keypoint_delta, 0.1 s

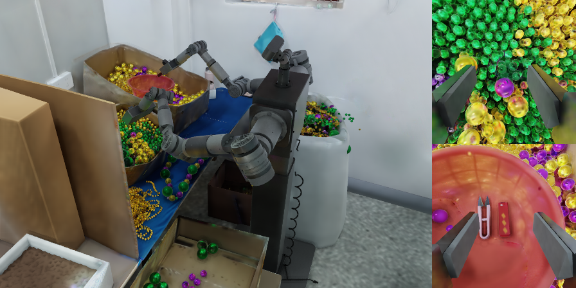R -317 987 2176, -65 65 39, 51 0 86, 44. L -427 1053 1734, -48 77 42, 65 -1 76, 42. Camera 1258, 0 56 83, 100 0 0

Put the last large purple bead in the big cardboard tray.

R500500500502500504498500496 L501503503498500497504500504
